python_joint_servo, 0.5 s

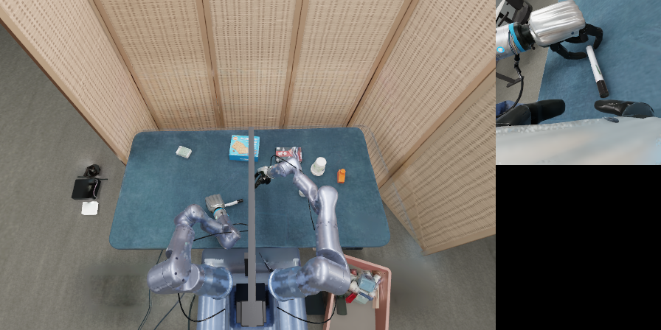R joints 75 -100 60 -40 81 51 -128, 451 -8 115, -52 68 -52, 76 9 -65, 30, tips -2 98 113, -15 127 138, -23 79 97, -35 84 75, -51 82 66. L joints -75 -118 -11 -76 -18 93 47, 373 163 7, 5 -15 -99, 93 37 -1, 23, tips -2 94 116, 14 120 139, 21 81 92, 35 87 77, 51 83 66. Camera -84 -2 1319, 48 2 -88, 2 -100 -1
right.servo_j([1.309, -1.752, 1.054, -0.699, 1.412, 0.897, -2.240])
right.gripper.move(0.030)
right.move_thumb(-0.002, 0.098, 0.113)
right.move_index(-0.015, 0.127, 0.138)
right.move_middle(-0.023, 0.079, 0.097)
right.move_ring(-0.035, 0.084, 0.075)
right.move_little(-0.051, 0.082, 0.066)
left.servo_j([-1.304, -2.056, -0.185, -1.320, -0.314, 1.617, 0.828])
left.gripper.move(0.023)
left.move_thumb(-0.002, 0.094, 0.116)
left.move_index(0.014, 0.120, 0.139)
left.move_middle(0.021, 0.081, 0.092)
left.move_ring(0.035, 0.087, 0.077)
left.move_little(0.051, 0.083, 0.066)

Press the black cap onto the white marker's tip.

right.gripper.move(0.036)
right.move_thumb(-0.002, 0.098, 0.112)
right.move_index(-0.015, 0.126, 0.138)
left.servo_j([-1.342, -1.981, -0.216, -1.466, -0.368, 1.707, 0.814])
left.gripper.move(0.033)
left.move_thumb(-0.002, 0.094, 0.117)
left.move_index(0.014, 0.121, 0.140)
